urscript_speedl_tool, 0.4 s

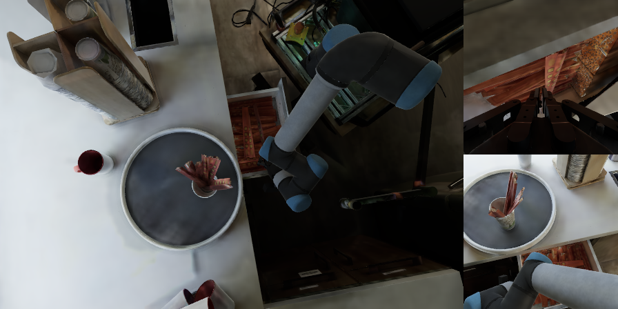R 137 1157 132, -34 65 68, -91 -42 -6, 4. Camera 1095, 0 99 10, 100 0 0

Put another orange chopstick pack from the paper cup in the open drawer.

speedl(in_tool([0.000, 0.001, -0.001, 0.00, 0.01, 0.01]), a=5)
rq_move(198)
